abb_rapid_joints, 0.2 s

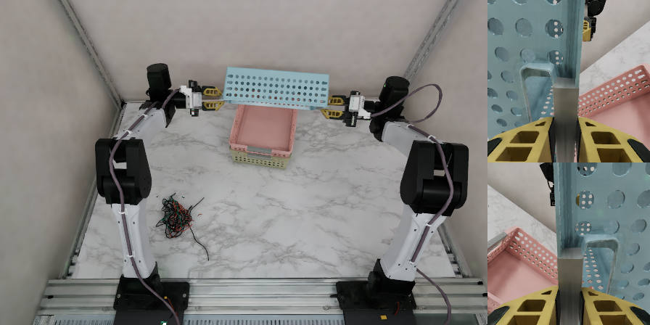R joints -6 118 83 25 -90 -51, 475 -187 245, 13 99 0, 74 -9 66, 14. L joints -2 128 103 9 88 57, 499 114 258, -1 -100 0, -75 1 -66, 14. Camera -94 39 834, 54 1 -84, 0 -100 -2
T_ROB_R: MoveAbsJ [-5.5,118.1,83.1,25.3,-89.6,-51.4], vmax, fine, tool0;
T_ROB_R: g_MoveTo 13.6;
T_ROB_L: MoveAbsJ [-1.7,127.5,102.8,9.0,87.8,57.5], vmax, fine, tool0;
T_ROB_L: g_MoveTo 14.0;

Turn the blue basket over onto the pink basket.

T_ROB_R: MoveAbsJ [-4.3,125.4,89.4,32.2,-85.7,-63.1], vmax, fine, tool0;
T_ROB_R: g_MoveTo 0.0;
T_ROB_L: MoveAbsJ [-0.9,133.8,105.6,19.2,84.5,67.5], vmax, fine, tool0;
T_ROB_L: g_MoveTo 0.0;
